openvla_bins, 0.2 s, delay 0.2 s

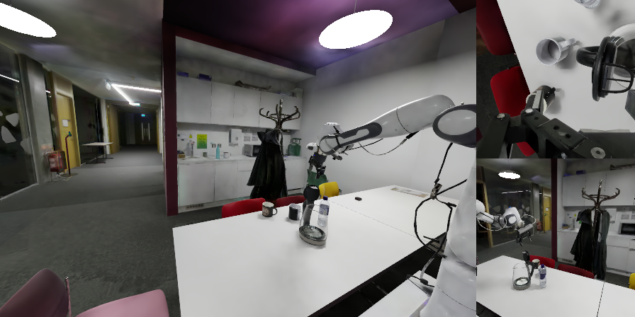R 487 104 1035, -7 86 50, 8 50 -86, 87. Camera 641, 4 -99 -15

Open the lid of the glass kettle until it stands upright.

128 128 128 128 128 128 254
